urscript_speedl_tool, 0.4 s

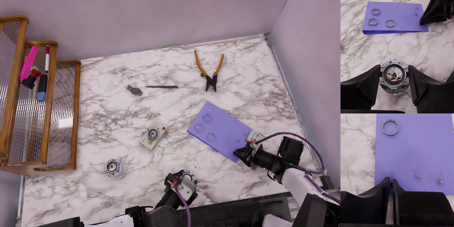R 244 865 205, -72 47 51, 59 1 81, 5. L 49 801 102, 59 23 77, 79 1 -61, 49. Camera 891, -1 92 39, 100 1 0

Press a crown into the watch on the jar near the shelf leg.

speedl(in_tool([0.055, 0.001, -0.021, -0.05, 0.06, -0.31]), a=5) # right
rq_move(255) # right
speedl(in_tool([0.043, -0.008, 0.070, -0.51, 0.01, 0.11]), a=5) # left
rq_move(232) # left
